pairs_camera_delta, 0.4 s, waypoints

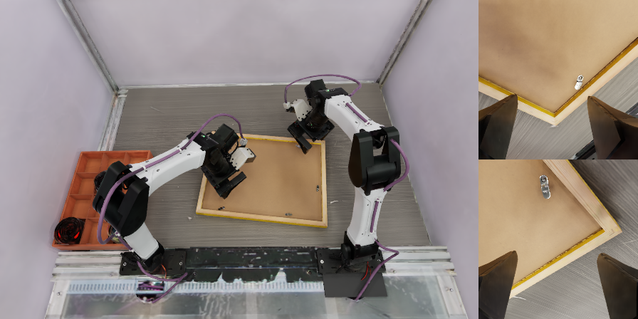R 260 -58 1039, -9 35 93, 75 -59 30, 80. L -61 88 958, 27 43 86, 54 67 -51, 71. Camera 954, -2 -50 -87

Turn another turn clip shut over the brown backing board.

R: position x=-17 y=-23 z=+22 rotation rx=-3.5 ry=-9.1 rz=-20.7 grip=+1 | L: position x=-9 y=+49 z=-11 rotation rx=+2.1 ry=+6.8 rz=+21.1 grip=+1
